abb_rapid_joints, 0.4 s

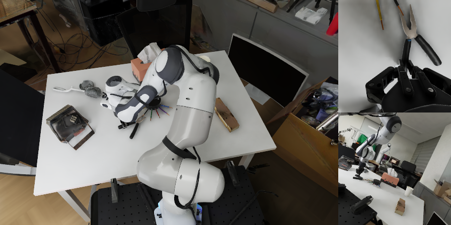R joints -21 55 42 -117 -68 145 -44, 497 239 21, 3 1 -100, -92 -38 -3, 19. Camera -303 51 1146, 61 -4 -79, -7 -100 0
MoveAbsJ [-20.8,55.4,41.8,-116.5,-68.0,145.4,-43.5], vmax, fine, tool0;
g_MoveTo 19.3;

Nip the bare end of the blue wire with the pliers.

MoveAbsJ [-20.7,54.5,43.5,-115.0,-62.5,142.0,-41.8], vmax, fine, tool0;
g_MoveTo 0.4;
